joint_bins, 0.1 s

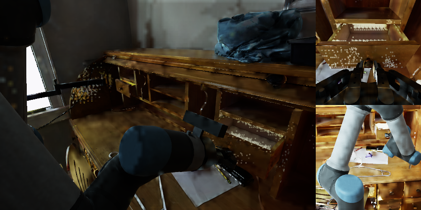R joints -219 -63 123 -193 -43 -38, 648 -119 200, 82 27 -50, 32 -95 0, 19. Camera 378 -407 504, 29 87 -39, 94 -34 -6

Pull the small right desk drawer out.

124 125 133 130 131 123 1
